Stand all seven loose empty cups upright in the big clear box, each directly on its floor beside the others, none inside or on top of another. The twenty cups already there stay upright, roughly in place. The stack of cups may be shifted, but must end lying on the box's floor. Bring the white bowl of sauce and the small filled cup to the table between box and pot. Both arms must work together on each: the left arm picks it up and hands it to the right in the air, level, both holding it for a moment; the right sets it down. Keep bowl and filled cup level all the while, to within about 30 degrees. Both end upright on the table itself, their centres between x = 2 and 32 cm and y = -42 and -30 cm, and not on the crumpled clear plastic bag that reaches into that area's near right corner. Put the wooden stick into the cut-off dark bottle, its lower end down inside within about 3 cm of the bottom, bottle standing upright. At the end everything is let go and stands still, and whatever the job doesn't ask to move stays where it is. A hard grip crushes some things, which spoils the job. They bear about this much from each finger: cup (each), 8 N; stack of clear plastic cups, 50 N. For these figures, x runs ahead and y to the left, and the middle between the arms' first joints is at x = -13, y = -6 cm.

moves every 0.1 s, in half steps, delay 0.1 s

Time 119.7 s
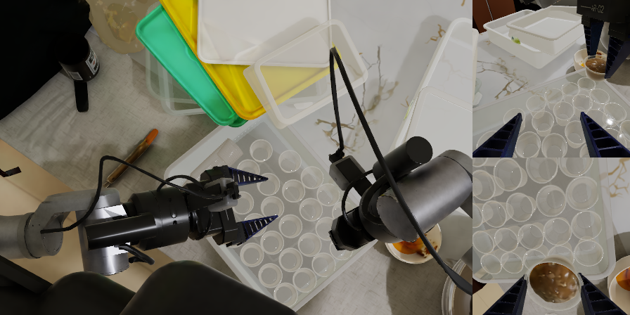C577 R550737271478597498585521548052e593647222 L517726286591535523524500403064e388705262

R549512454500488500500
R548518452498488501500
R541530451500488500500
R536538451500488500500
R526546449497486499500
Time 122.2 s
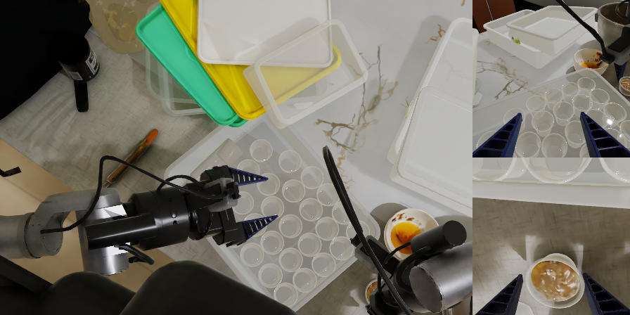C577 R567764245478597493570521568063e598654204 L517726286591535523524500403064e388705262

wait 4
R505478502
R511456504
R511428508
R505414506
R502424508
R500442504
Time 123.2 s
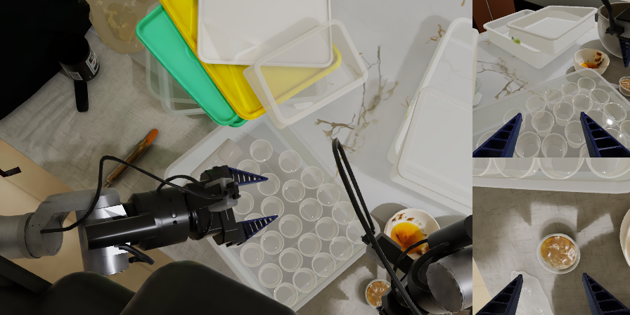C577 R569749245478597492570521568063e599648200 L517726286591535523524500403064e388705262

R498470501
R499490503
hold
hold
L489484514
L477470527
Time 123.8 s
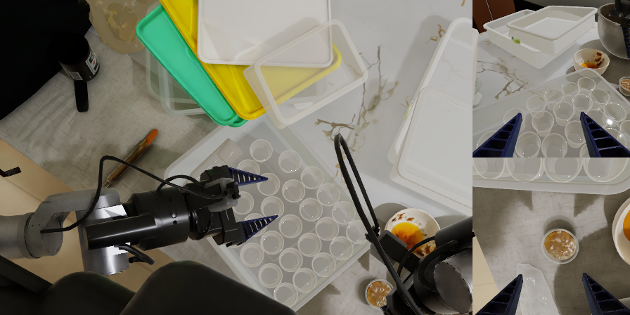C577 R569744246479597492570521568063e599645199 L517726286591535522524500403064e387704263

L472458538
L470454539
L468452540
L470452539
L470452539
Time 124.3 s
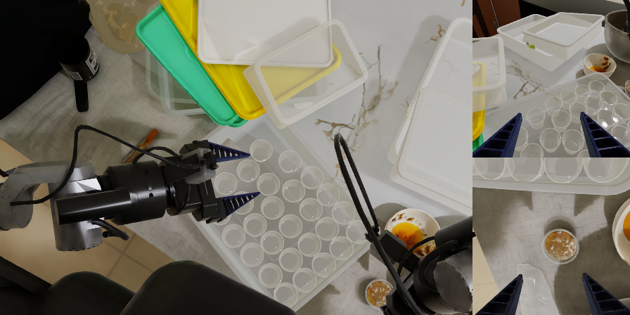C577 R569744246479597492570521568063e599645199 L509716295591535522524499403064e380690271

L468452540
L468456540
L467458541
L467462538
L471466536
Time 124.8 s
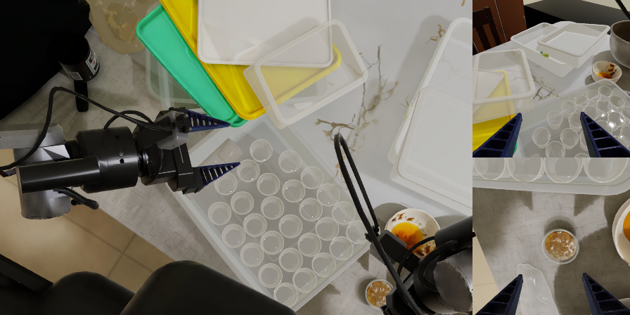C577 R569744246479597492570521568063e599645199 L500704304591534522524499403064e373669276

L484482521
L494496510
hold
hold
hold
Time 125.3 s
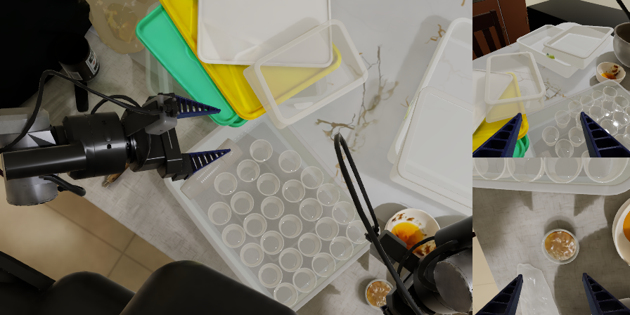C577 R569744246479597492570521568063e599645199 L498701308591535522524500403064e371660277

L499504507498498501500e501502502
L493520521494492505500e503506505
L484542537488486512500e507512510
L475562550485480519500e512518514
L467580556481476525500e517522521
L462594554474474528500e521524525
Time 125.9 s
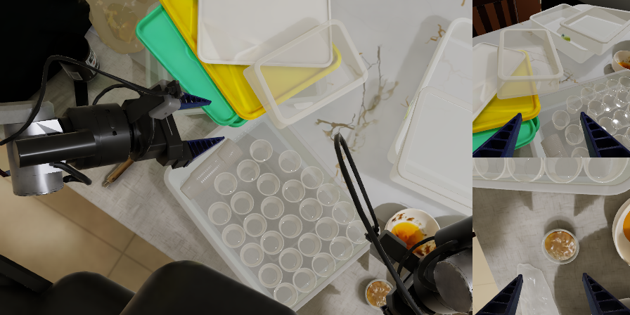C577 R569744246479597492570521568063e599645199 L493712316583547529536494407064e373662279

L454602547471474532500e526524530
L447606537471474536500e529522532
L442606522468476540500e534522537
L439598508467480543500e539518539
L434586497470482544500e542512540
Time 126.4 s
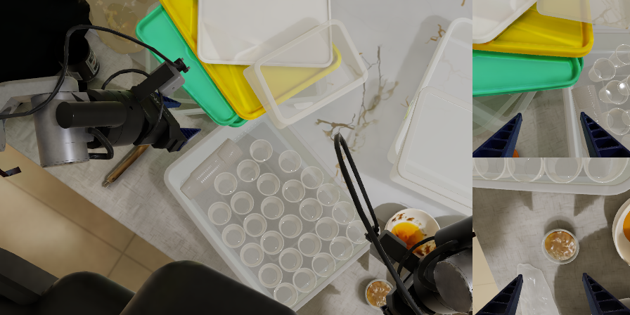C577 R569744246479597492570521568063e599645199 L479739325555579527560485421064e380668287

L432572489473484544500e542508540
L434556483475488544500e543504537
L438540483477492540500e542500535
L444526485480492537500e537498531
L452514488485494529500e532496524
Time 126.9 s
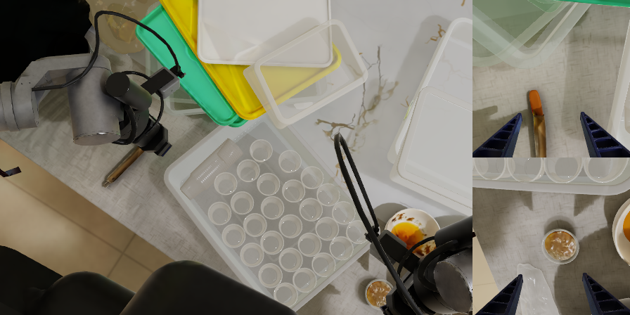C577 R569744246479597492570521568063e599645199 L462755321517598510573494432064e390669296

L467504492491498522500e524496517
L480502496494498514500e517498512
L496500500e507500505
hold
hold
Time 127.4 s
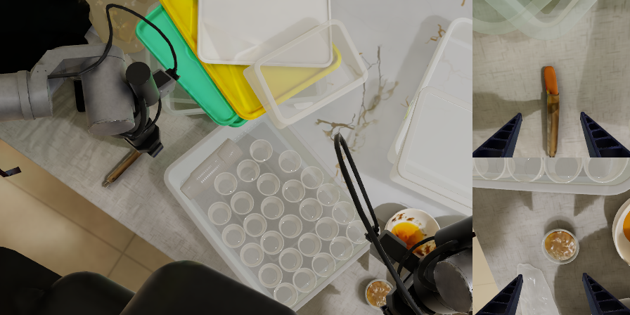C577 R569744246479597492570521568063e599645199 L455757319503600503576500435064e395669300

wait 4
L501518502e502510499
L501552502e508528498
L498562496e509534496
L495536494e503518496
L499510498
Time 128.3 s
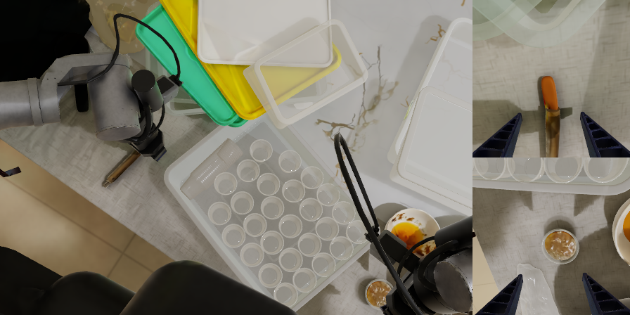C577 R569744246479597492570521568063e599645199 L456765319503600503576500435064e396673299

hold
hold
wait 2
L500500500500500500460
L498500501500500500460
L498500501500500500460
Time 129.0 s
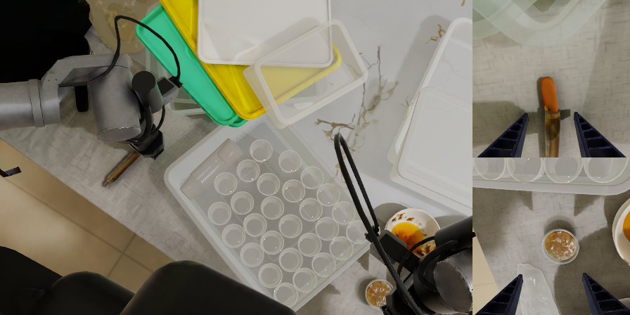C577 R569744246479597492570521568063e599645199 L456765319503600503576500435041e396674299

L500500500500500500468
L500500500500500500481
L498500501500500500488
L498500501500500500488
L500500500500500500488
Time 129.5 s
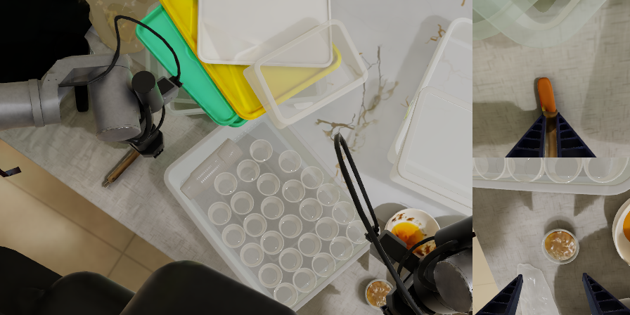C577 R569744246479597492570521568063e599645199 L456765319503600503576500434013e396673299

L498482496
L496464493
L491448478
L486440462
L484450463
L488464470
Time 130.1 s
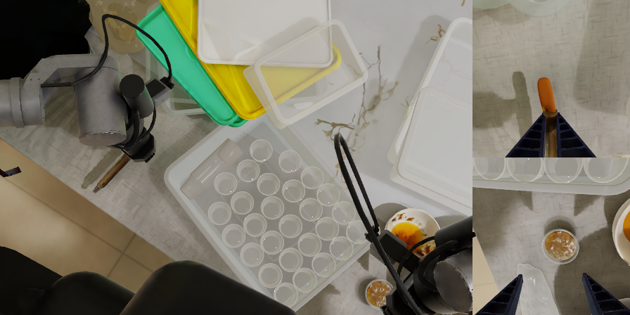C577 R569744246479597492570521568063e599645199 L453755314503600503576500435013e392667298

L494482483
L499494494
hold
hold
L500500500503500501490e500500500
L500502509504500500490e500504500
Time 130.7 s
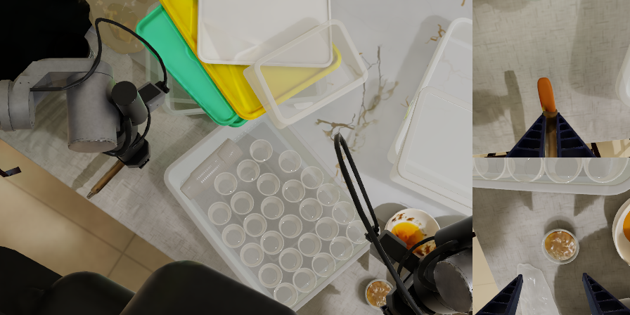C577 R569744246479597492570521568063e599645199 L452752311503600504576500435013e390664297

L501504520509500500490e499510498
L501504533516498501490e502516499
L502504541519496502490e504518498
L505502547522496500490e503522496
L505498555527494500490e502526495
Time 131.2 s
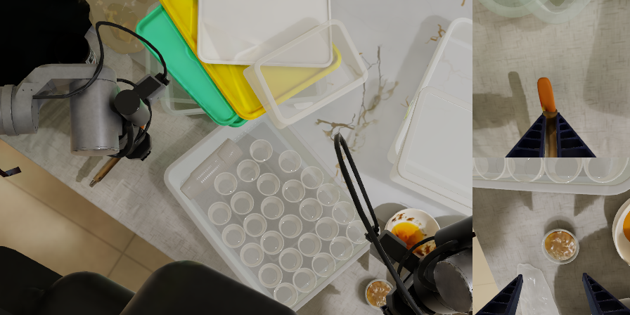C577 R569744246479597492570521568063e599645199 L452752319502599516577509436013e390667297

L505494560530492498490e501528493
L508488567534490497490e500532491
L506480571536488496490e501534488
L504472572537484493490e500534487
L499464572539482492490e499536485
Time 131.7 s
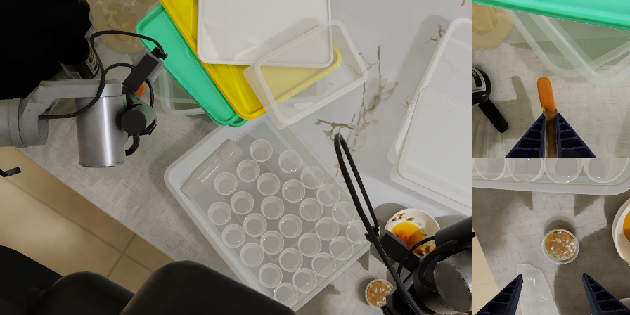C577 R569744246479597492570521568063e599645199 L453749337501589546582526450013e390675294

L497456571541480489490e500536482
L490448567543476488490e499536480
L482442562541474489490e501538479
L476436556542474486490e499536476
L466430550541472484490e497534475
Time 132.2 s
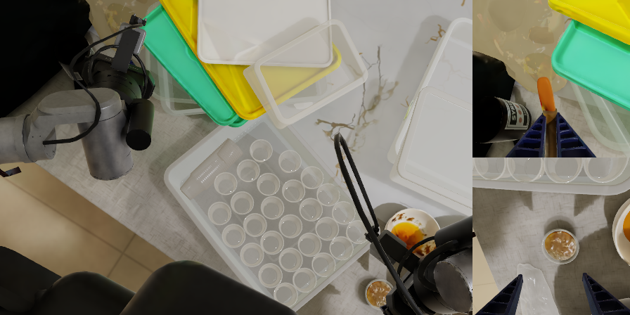C577 R569744246479597492570521568063e599645199 L449735356495565576593531480013e391684290

L459430538539472485490e498534472
L453426532541472484490e498532472
L448430521539472483490e498528474
L446432513535472485490e498526474
L445436505534474488490e499524476
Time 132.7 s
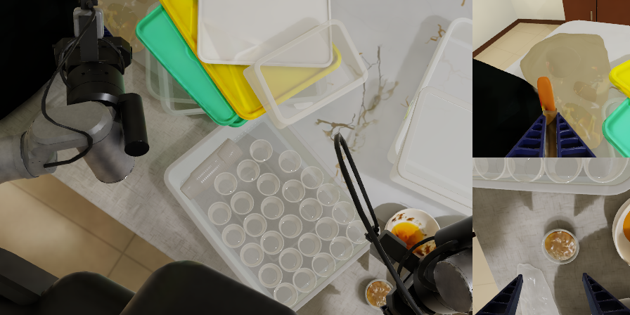C577 R569744246479597492570521568063e599645199 L437715365479534592597519515013e390692283

L446442500531476487490e499522476
L450452493528478489490e498518479
L457456490524482490490e500516482
L466466490517486494490e499512485
L474474493513488496490e502508490
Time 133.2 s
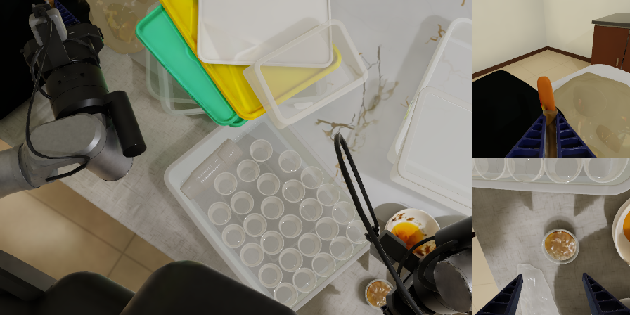C577 R569744246479597492570521568063e599645199 L424702364463513592593504537013e390697278

L485484496509494496490e501506493
L495496498e498502496
hold
hold
L500496500
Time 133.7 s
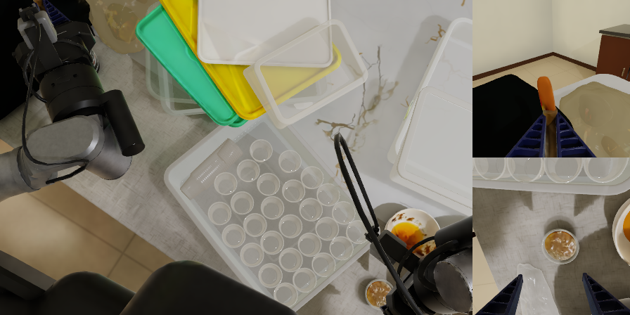C577 R569744246479597492570521568063e599645199 L421699363460510591591500541013e390698277

L500496500
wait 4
L501518502e504504500
L502562508499496498490e510510497
L498618510497494499490e518518496
L501648506e520522495
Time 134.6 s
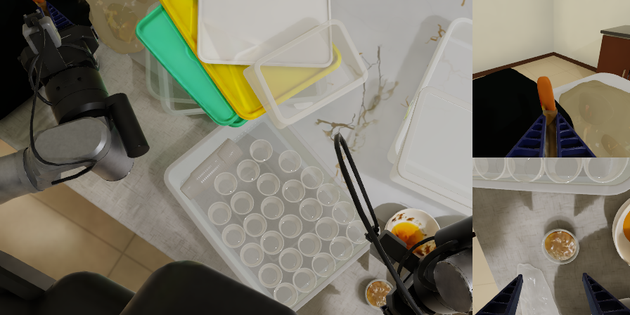C577 R569744246479597492570521568063e599645199 L421707364458510590591498542013e391699276

L496652497497502504490e521522492
L496626493498504505490e516518492
L496582493498502505490e513512496
L501532497e507506501
L501504502
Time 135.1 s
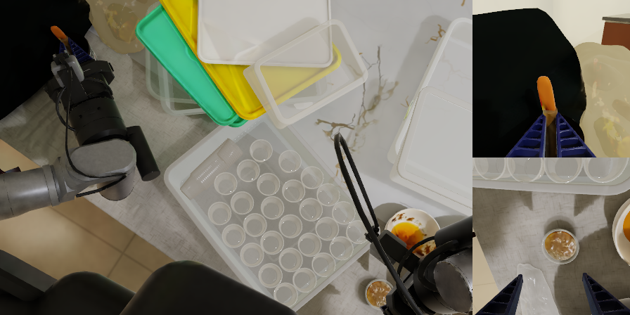C577 R569744246479597492570521568063e599645199 L420737363459510591591500541013e394703275

hold
hold
hold
L501500502500502500528
L501500502500502500528
L500500500500500500521
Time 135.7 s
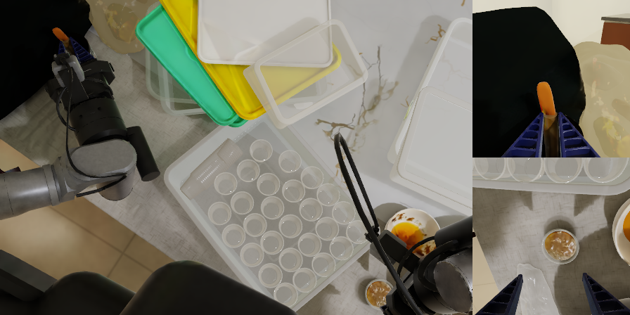C577 R569744246479597492570521568063e599645199 L421737364460510591591500541027e395703275

L501500497500500500505
hold
hold
hold
L505486487
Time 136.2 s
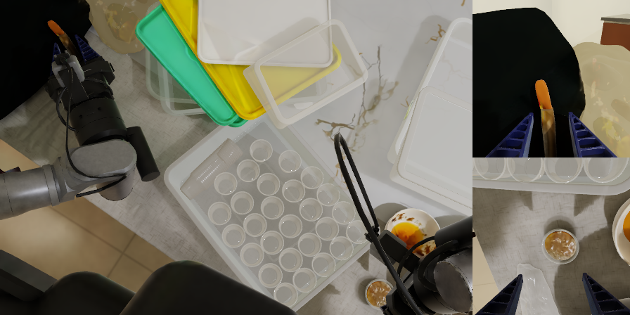C577 R569744246479597492570521568063e599645199 L421736364460509591591500540039e394703275

L510470475
L519452462
L522442454e494514470
L520452459e499522462
L512466465
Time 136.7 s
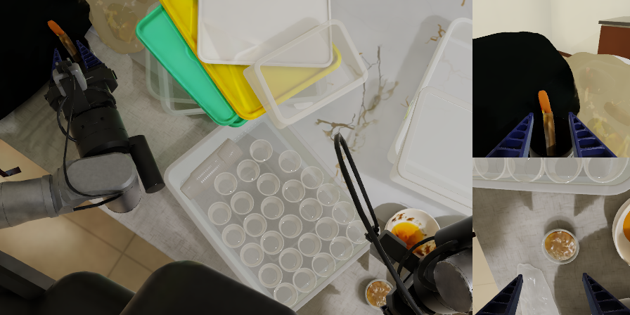C577 R569744246479597492570521568063e599645199 L425726355460509591592501540039e393704272

L506480484
L503494496e502506490
Le502506490
hold
hold
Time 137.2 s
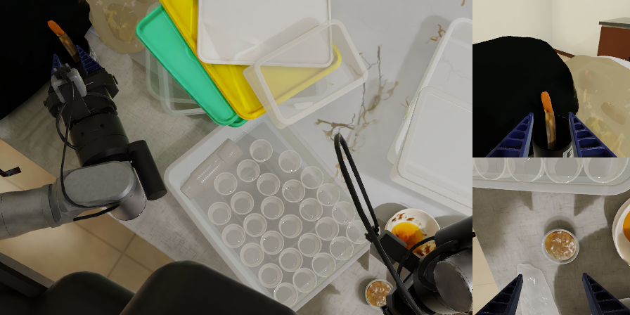C577 R569744246479597492570521568063e599645199 L426723352460510591591500540040e393706268

hold
hold
hold
hold
hold
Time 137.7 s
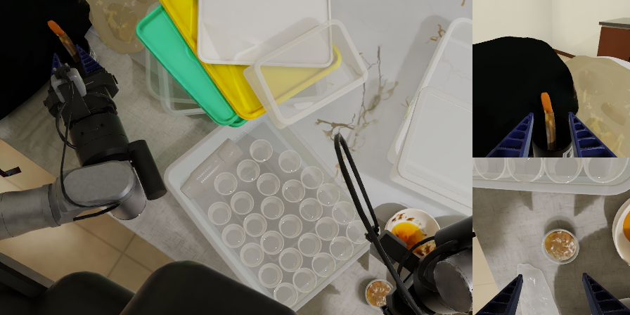C577 R569744246479597492570521568063e599645199 L426723352460509591591500540040e393706268

hold
hold
hold
hold
hold
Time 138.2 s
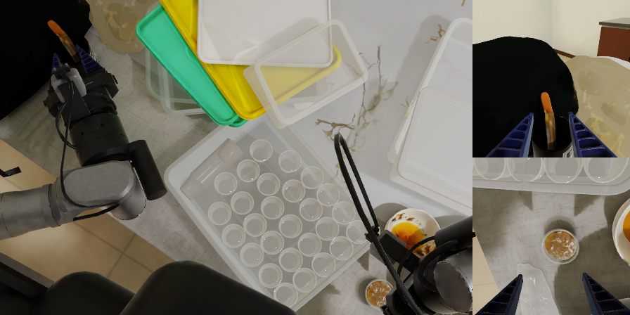C577 R569744246479597492570521568063e599645199 L426723352460510591591500540040e393706268

hold
hold
hold
hold
hold
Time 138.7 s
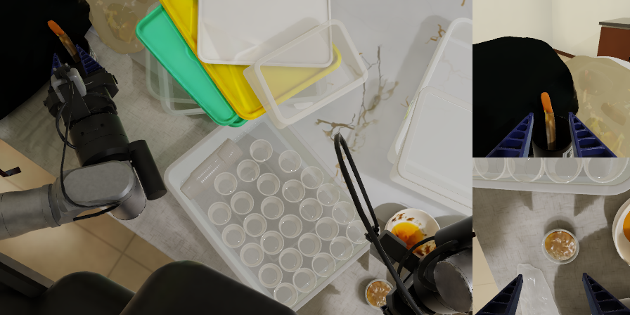C577 R569744246479597492570521568063e599645199 L426723352460510591591500540040e393706268

done
